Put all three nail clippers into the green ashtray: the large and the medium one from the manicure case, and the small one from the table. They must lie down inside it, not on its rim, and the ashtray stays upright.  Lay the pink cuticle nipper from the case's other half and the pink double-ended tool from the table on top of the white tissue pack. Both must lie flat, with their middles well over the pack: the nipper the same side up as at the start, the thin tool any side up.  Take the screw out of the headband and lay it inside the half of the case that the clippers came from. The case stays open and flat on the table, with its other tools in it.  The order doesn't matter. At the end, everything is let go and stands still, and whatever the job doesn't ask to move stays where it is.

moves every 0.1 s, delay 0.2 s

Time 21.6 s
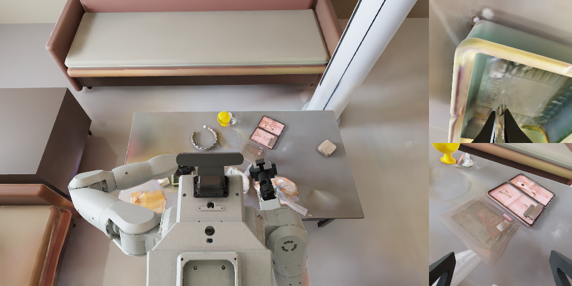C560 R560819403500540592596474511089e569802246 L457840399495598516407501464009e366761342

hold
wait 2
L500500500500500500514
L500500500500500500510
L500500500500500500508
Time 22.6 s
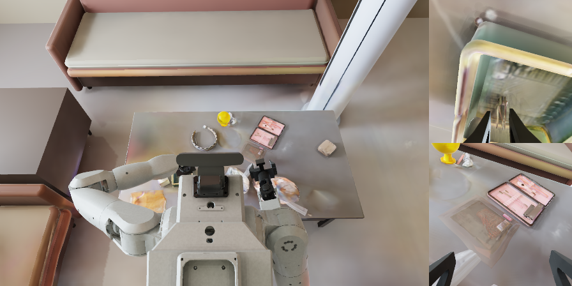C560 R560819403500540592596474511089e570802246 L457840399495598517407501464018e366761342

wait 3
R503493508498495501484 L500486500
R506487516496491502484 L499471500
R515490532492482501491 L489452499499498500500
R521492547491476500500 L477437505501495500500
R522502555486470500500e591491585 L453445507502490501500
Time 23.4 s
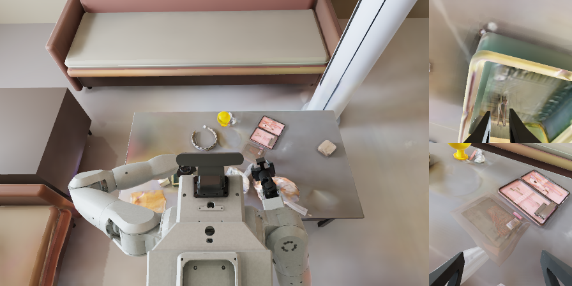C560 R559819405490545589595479522072e576802250 L458835396495599515406501465018e365759342

R528507560482468498500e597479600 L438460503501486501500
R532506566477468493500e600466617 L426478498500483501500
R537505572472467489500e601452635 L420488495499482501500e465465450
R540505575466467483500e595438650 L416493497499481501500e468466448
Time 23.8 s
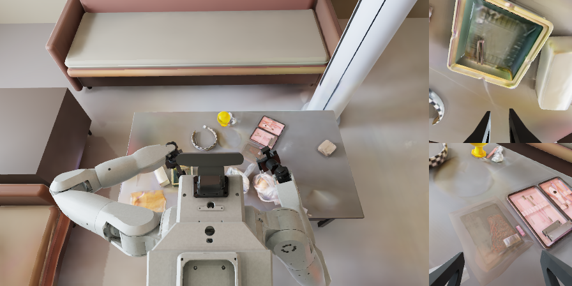C560 R562820416470553579588483544072e593802266 L447815400495598517410503456018e356749337

R548505579461468478500e587424665 L414496495499480501500e472465449
R556507583456469470500e575413678 L412499494499480502500e476463452
R565507589452469464500e562403692 L411500495499480502500e480463455
R572512589452470460500e548401691 L413498496499481501500
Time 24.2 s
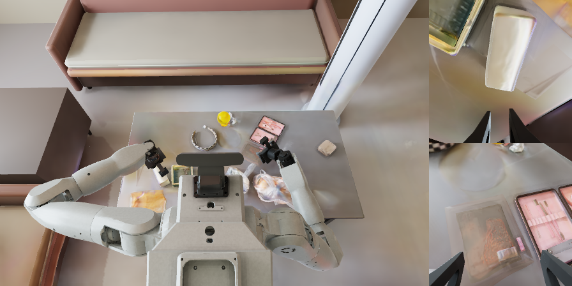C560 R562824427458567561574487566072e609797289 L418812399491599515423503436018e345736319

R580516589451471456500e534401691 L418498496499482501500
R585518583455476458500e528407674 L424497497499483501500
R588519576459480460500e523414656 L427497497500483501500
R589517568463483462500e519420640 L435497497500485501500
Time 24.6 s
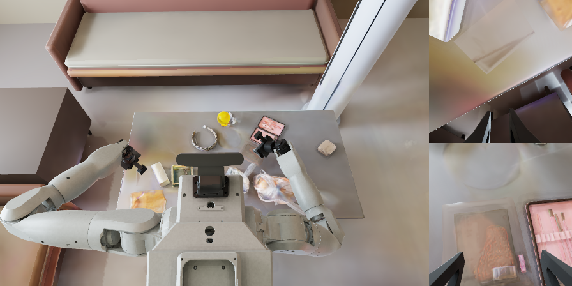C560 R558829434455576547563490577072e613794304 L389812398488599511439502421018e339725306

R589514562467487465500e516427624 L444497497499487501500
R588512556471490468500e513434608 L458497497499491500500
R584510549475493471500e510442592 L470498498500493500500
R577504542479495475500e508448578 L485498498500496500500
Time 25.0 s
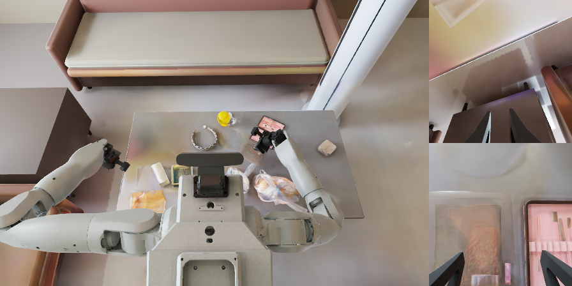C560 R560835441460587530552494585072e615788322 L363812397485599508458501409018e337718299

R568499536483497479500e507456563 L495499499
R558494530487499483500e506463549
R546491524491500487500e505472536
R532489518495501492500e503481523
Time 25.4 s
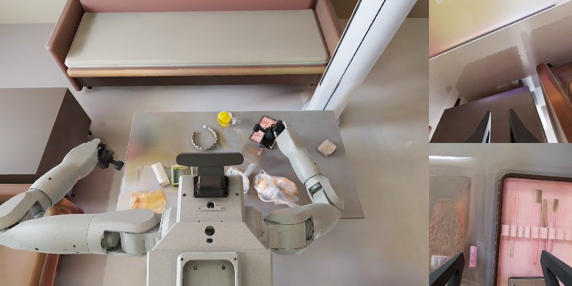C560 R570840448472595515546499589072e616781335 L357812397484599507462501408018e337716297

R516489513500501497500
R503494505
hold
R499502499
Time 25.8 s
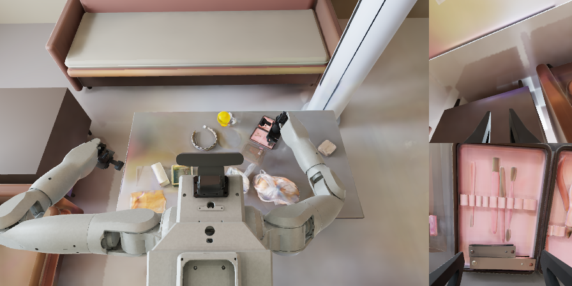C560 R581837454481598511547500588072e617774343 L357812397485599507462501408018e337716297

hold
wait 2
R500502496
R501505492
R500508493
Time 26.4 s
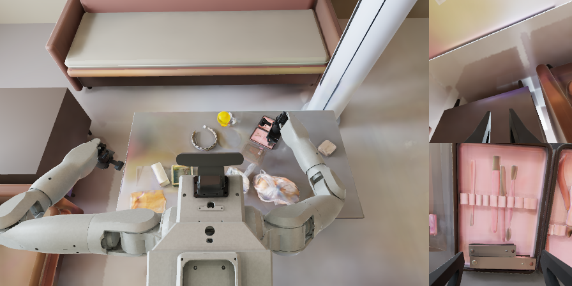C560 R581837453481598510547500588072e617774343 L357812397485599507462501408018e337716297

R502510496
R502509500
R501508501
R500505500
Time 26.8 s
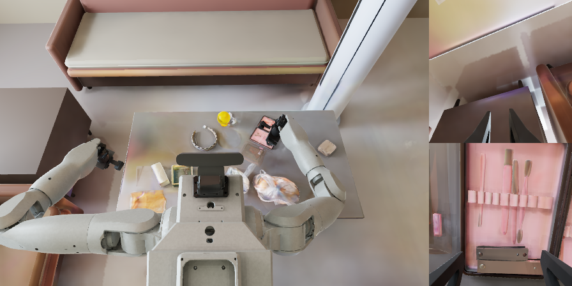C560 R580840451482598510546500589072e617775341 L357812397485599507462501407018e337716297

R498502500
R498500501
R499499501
R499499502
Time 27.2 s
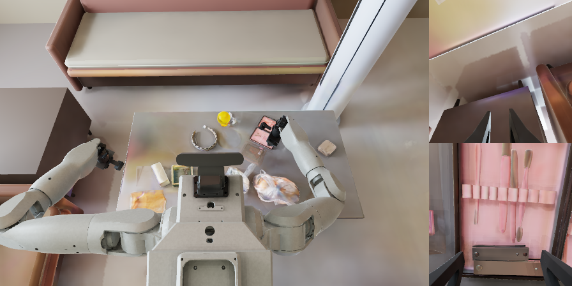C560 R581842451482598510547500588072e617776341 L357812397485599507462501407018e337716297

hold
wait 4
R500503500500500500493
R500505500500500500493
R499506500
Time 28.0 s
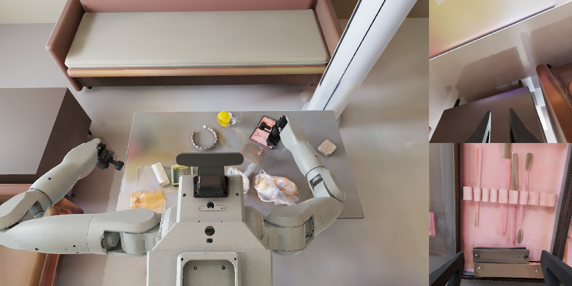C560 R581842451482598510547500589071e617776341 L357812397485599507462501407018e337716297

R499507499
R499508499
R500507498
R500508498
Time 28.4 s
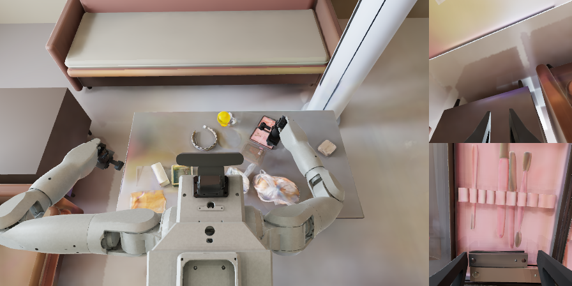C560 R581844451482598510547499588066e616777341 L357812397485599507462501407018e337716297

R500508499
R499508499
R499508499
R500500500
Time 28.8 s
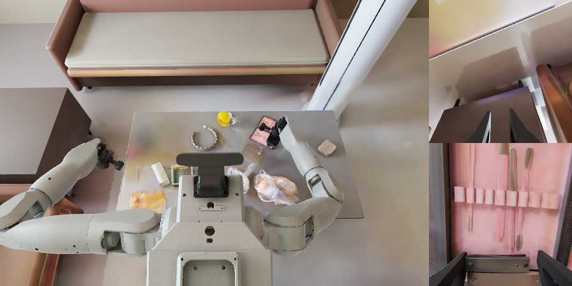C560 R581846451481598510547500588066e615777341 L357812397485599507462501407018e337716297

R500500500
hold
hold
R500501500500500500460
R500500500500500500460
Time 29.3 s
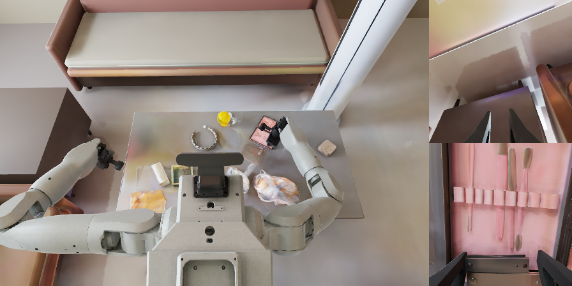C560 R581846451481598510547500588066e615777341 L357812397485599507462501407018e337716297

R501499500500500500460
R501500500500500500460
R501500500500500500460
hold
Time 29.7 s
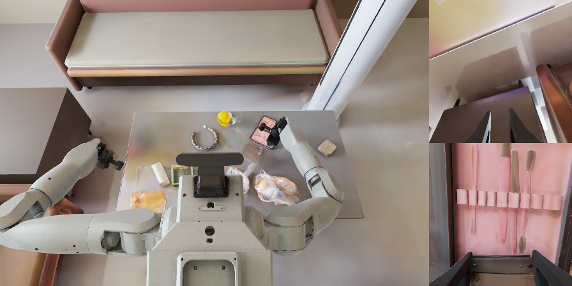C560 R581846451480598510547501588056e615777341 L357812397485599507462501407018e337716297

R501495503
R502491506
R502477505
R501462504
R481454495501496500490
R467452488502493500490
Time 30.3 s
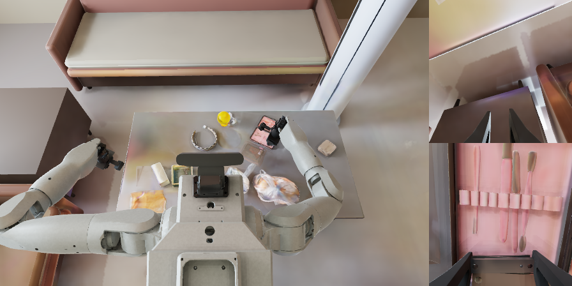C560 R580843451480598508546502589055e616776342 L357812397485599507462501407018e337716297

R447466477501489501490
R439481472500488501490
R432491469499487501490
R432494469499487501490e484515502
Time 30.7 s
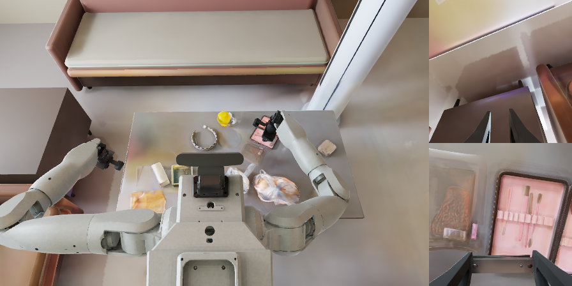C560 R571827448480598510539499592055e620772342 L357812397485599507462501407018e337716297

R433493470499487501490e480516504
R431493470499487502490
R432494470499487502490
R432494470500487502490
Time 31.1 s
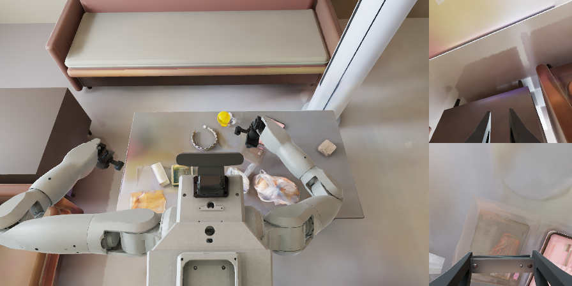C560 R542825435479598505520499598055e614777343 L357812397485599507462501407018e337716297

R432489474501487502490
R432488473500487502490
R433487475500487502490
R433489473500487501490
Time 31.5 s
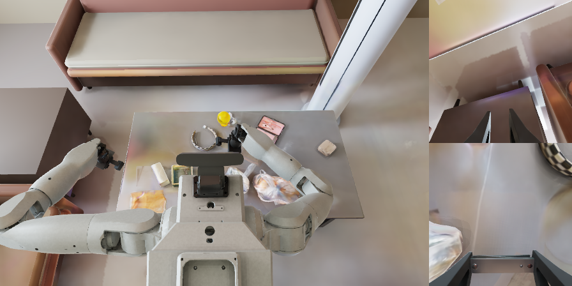C560 R516825422477597500502501600055e606781347 L357812397485599507462501407018e337716297

R432490472500487501490
R431489472500487502490
R432488473500488502490
R432490473500488501490
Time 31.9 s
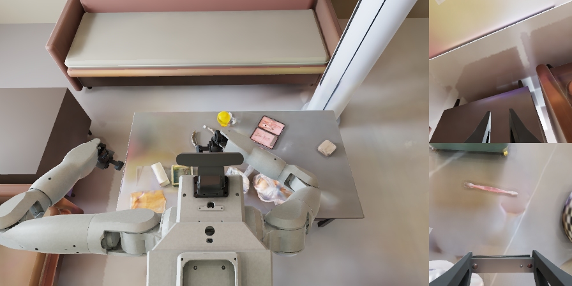C560 R491823410477597496484501599055e593784354 L357812397485599507462501407018e337716297

R432494472499487501490
R433497473499487502490
R448509479500490501490
R463521485500493501490
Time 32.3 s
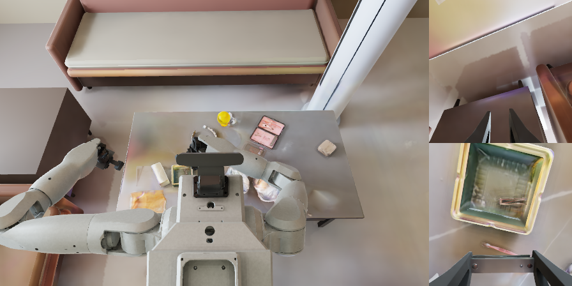C560 R465821399476597491468500595055e576786360 L357812397485599507462501407018e337716297

R482525492499497500490
R497526496
R502519498
R501514499
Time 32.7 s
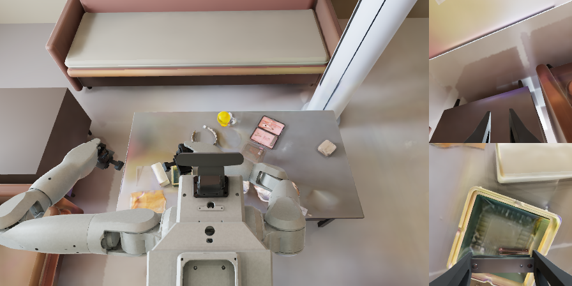C560 R451828394476596490459500591055e564788360 L357812397485599507462501407018e337716297

R501507499
R501503499
hold
hold
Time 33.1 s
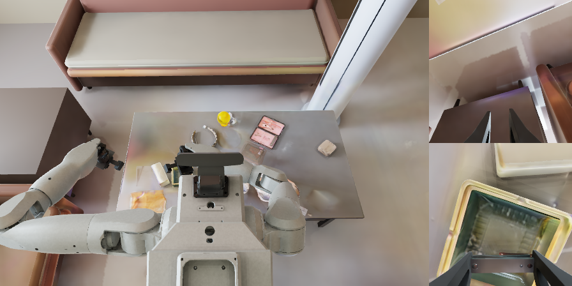C560 R452832395476597489460500592055e564790358 L357812397485599507462501407018e337716297

hold
R499506499
R498512499
R499517500
R499518498
R499517498
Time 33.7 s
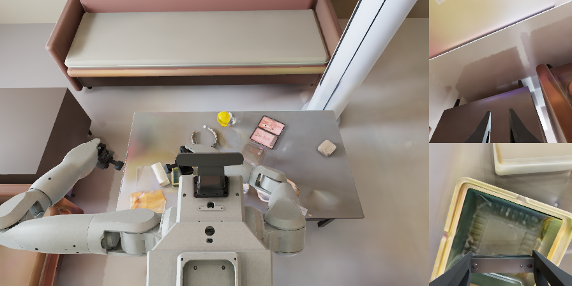C560 R452834395476597490460500592055e564791358 L357812397485599507462501407018e337716297

R499516498
R499510498e496507491
R499504498e497505493
R498501496
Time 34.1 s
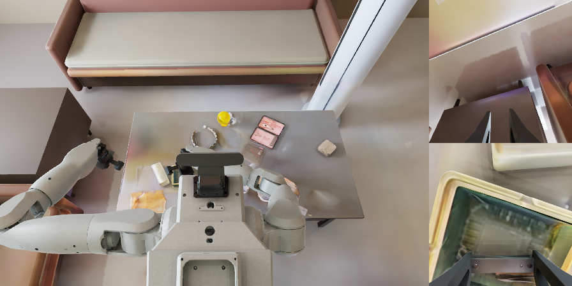C560 R452842395477597490460500592055e563793355 L357812397485599507462501407018e337716297

R499499498
hold
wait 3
R500500500500500500514
R500500500500500500510
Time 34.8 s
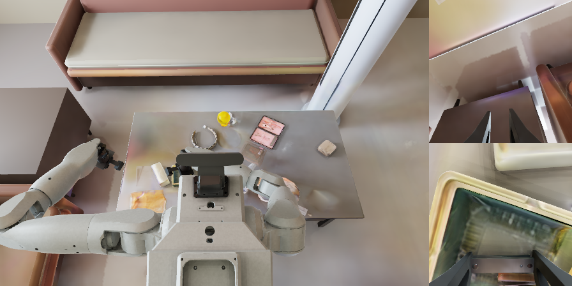C560 R452843395477597490460500592055e562794354 L357812397485599507462501407018e337716297

R500500500500500500509
hold
hold
hold
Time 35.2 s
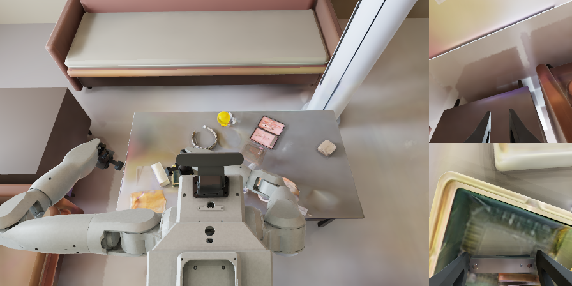C560 R452842395477597490460500592064e563794354 L357812397485599507462501407018e337716297

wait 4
R501485500
R502470501
R521459510501497499500
R540453524503495499500
R562468535504494497500
R571483540504494496500
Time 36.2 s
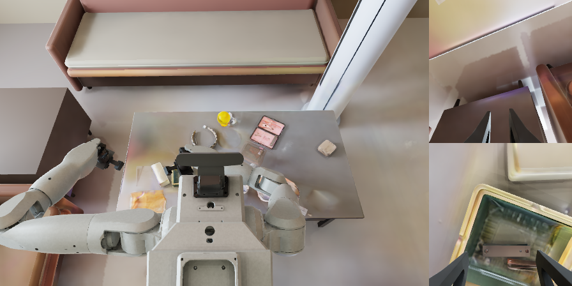C560 R454831392477596487456502590064e566791357 L357812397485599507462501407018e337716297

R573496535503493496500
R571501530502492496500e553470506
R571503529502492496500e552467505
R573500534504493496500
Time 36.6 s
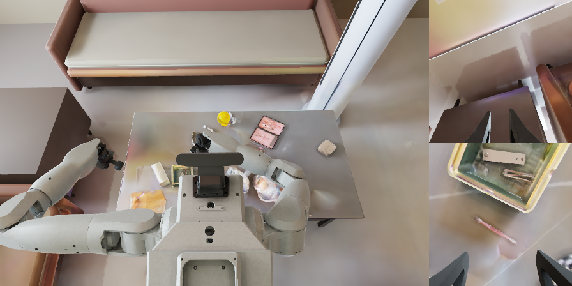C560 R479824406482598488447500585064e584781362 L357812397485599507462501407018e337716297

R573495540505494497500
R572498535503493496500
R571501531503493496500e538472495
R570501531503493497500e536472495
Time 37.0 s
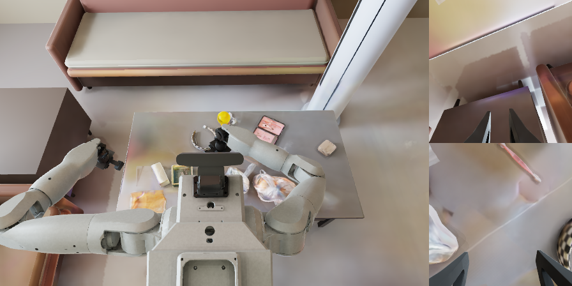C560 R505825417487599490436500577064e601771361 L357812397485599507462501407018e337716297

R573499533503493497500
R573498534504494497500
R571498532504494497500
R570499531503493497500
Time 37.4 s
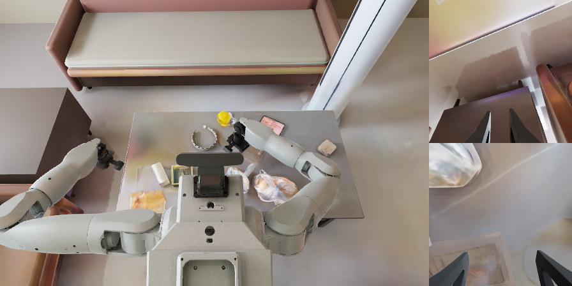C560 R531827428493599491427501569064e614763359 L357812397485599507462501407018e337716297

R570500532503493497500
R570500532504493497500
R570502531504493497500
R569505529504493497500
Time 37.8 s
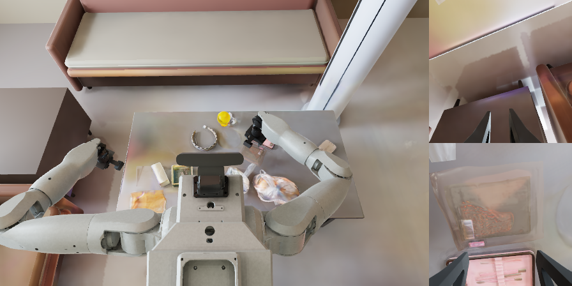C560 R557827440496600494420500560064e621757356 L357812397485599507462501407018e337716297

R554514523503495498500
R539523516501497499500
R519525507
R502522502
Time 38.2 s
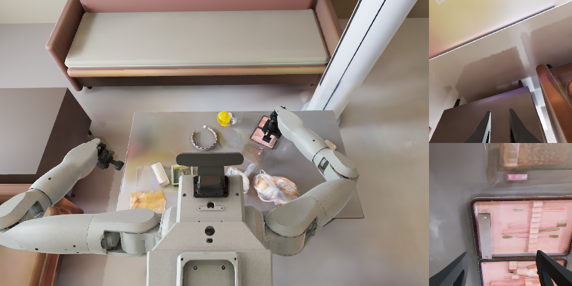C560 R581830451499600500415500553064e625753354 L357812397485599507462501407018e337716297

R494517499
R495514498
R499511499
R501511499
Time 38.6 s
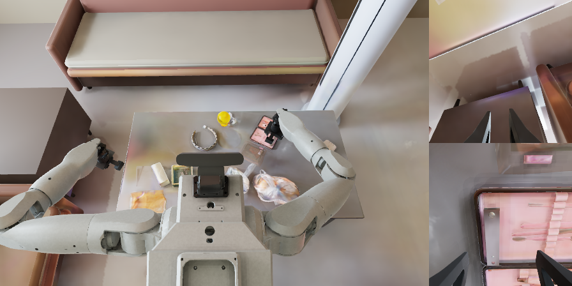C560 R584837452499600500415500552064e623755355 L357812397485599507462501407018e337716297

R501508499
R500505499
R499502499
hold
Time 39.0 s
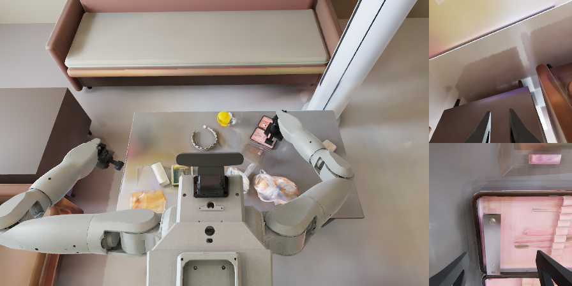C560 R584840452500600500415500552064e622756355 L357812397485599507462501407018e337716297

hold
hold
R500500500500500500481
R500500500500500500481
R500501500500500500489
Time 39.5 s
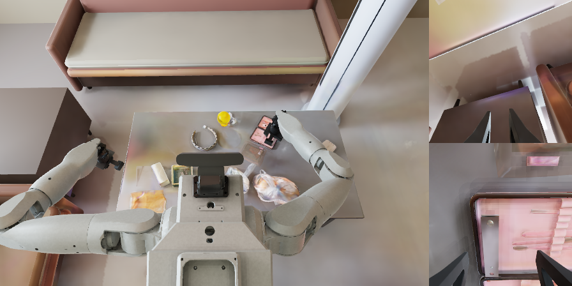C560 R584841452499600500415500552060e622757355 L357812397485599507462501407018e337716297

hold
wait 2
R500503500
R500506500
R500506499
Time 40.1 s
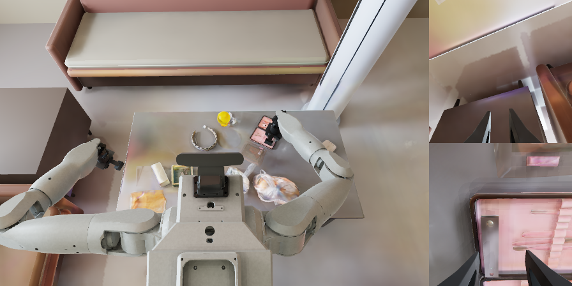C560 R584841452499600500415500552043e622757355 L357812397485599507462501407018e337716297

R499506499
R498507500
R499505501
R498506500
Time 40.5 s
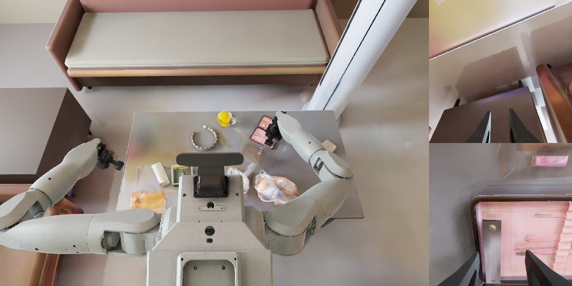C560 R584843452500600500415500552043e622757355 L357812397485599507462501407018e337716297

R498507500
R500500500
R500500500
R500500500
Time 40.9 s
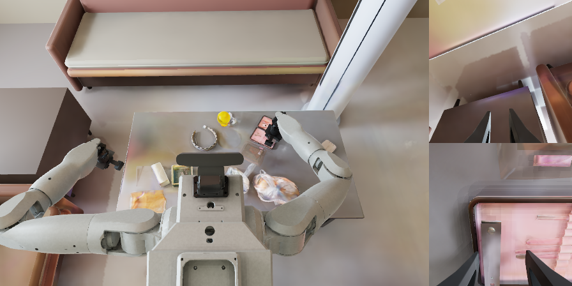C560 R584844452499600499414500551044e621758355 L357812397485599507462501407018e337716297

hold
R499500500500500500479
R499500500500500500479
R499500500500500500488
hold
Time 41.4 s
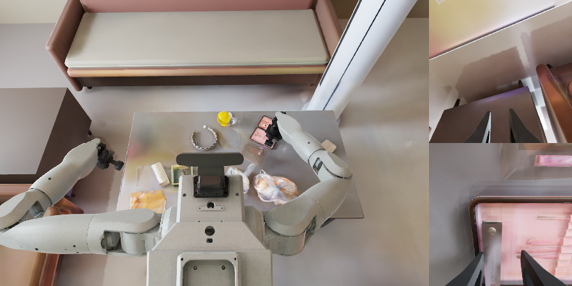C560 R584844452500600499414500551035e621758355 L357812397485599507462501407018e337716297

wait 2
R501502500
R500504500
R500504500
R499503500
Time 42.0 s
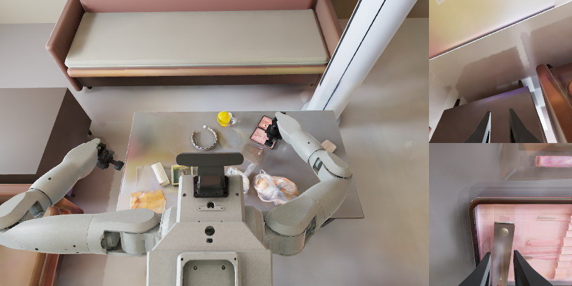C560 R584844452500600499414500551021e621758355 L357812397485599507462501407018e337716297

R498502499
R499501499
hold
R500501500500500500478
R500501500500500500478
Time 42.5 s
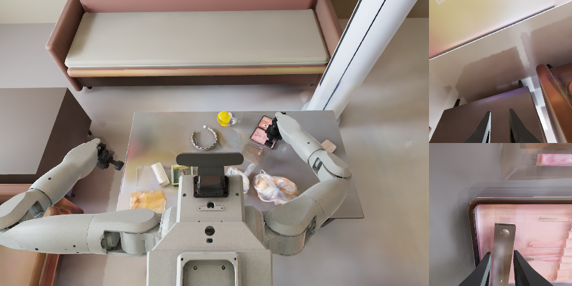C560 R585845452500600499414500552021e621758355 L357812397485599507462501407018e337716297

R499500500500500500484
R499500500500500500484
R499500500500500500484
hold
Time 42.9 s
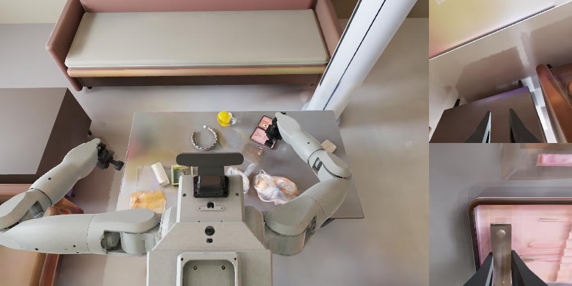C560 R585845452500600499414500552016e621758355 L357812397485599507462501407018e337716297

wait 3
R500496502
R501492505
R501477506
R501465504
R483455497501498501490
R468450492502496501490
R452462483502493500490
R443477477501492500490
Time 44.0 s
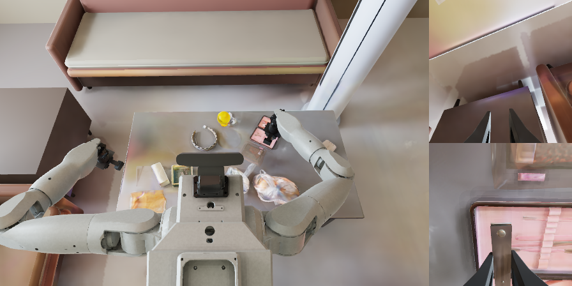C560 R579835450500600497413501550016e622756355 L357812397485599507462501407018e337716297

R435487475501491501490
R433492473500491501490
R434494473500491501490
R435494473500491500490
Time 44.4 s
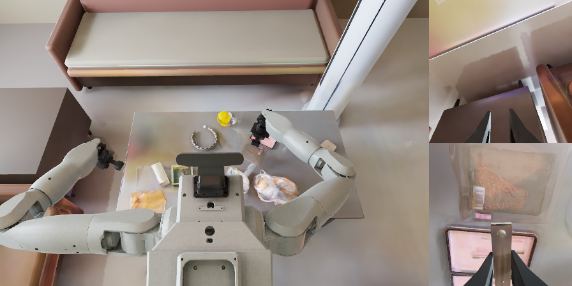C560 R558825442500600500409500541016e622755356 L357812397485599507462501407018e337716297

R435494473500491500490
R434494473500491501490
R434494473500491501490
R434494473500491500490
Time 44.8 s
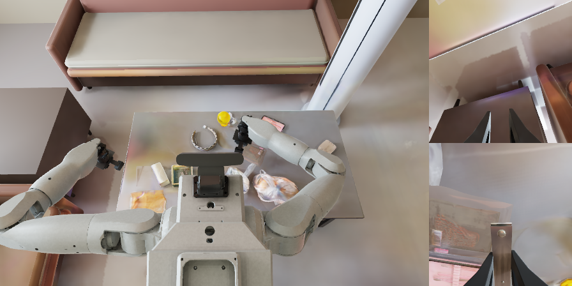C560 R533824431500600499405500531016e614759361 L357812397485599507462501407018e337716297

R434494473501491500490
R433493473501491501490
R433493473500491501490e461500524
R434493474500491500490e458496526
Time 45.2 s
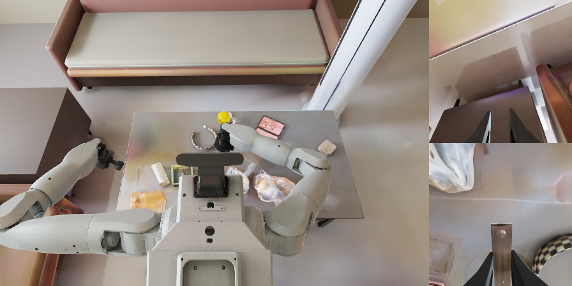C560 R508822419500600499402500519016e602763367 L357812397485599507462501407018e337716297

R434489477501491500490
R431484480502492502490
R433489477501491501490
R434494474501491500490e446489522
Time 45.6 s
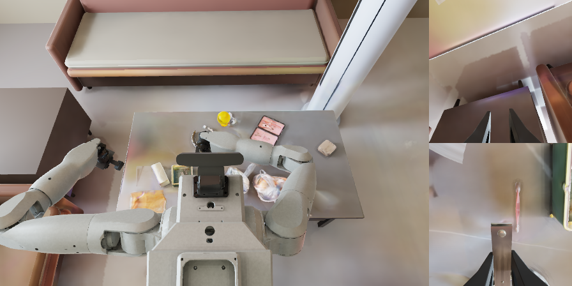C560 R486823408501600497400501509016e588765374 L357812397485599507462501407018e337716297

R435499473501491500490e444486521
R434495478501492501490
R448505487501494501490
R464521489501496500490
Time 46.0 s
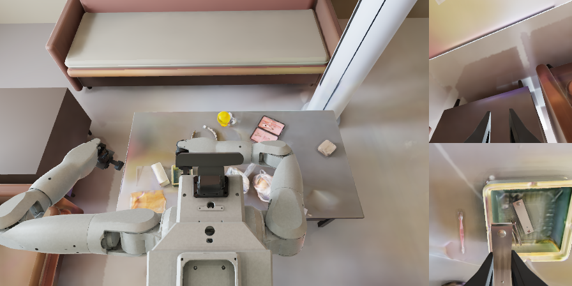C560 R461823396502600497400501496016e568764381 L357812397485599507462501407018e337716297

R484526494
R500526499e497506496
R504518502
R502512504
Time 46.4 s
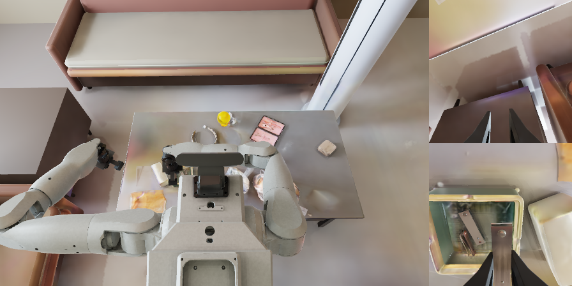C560 R444828391500600499400499491016e552766381 L357812397485599507462501407018e337716297

R501504504
R501501503
R502499503
R502499503
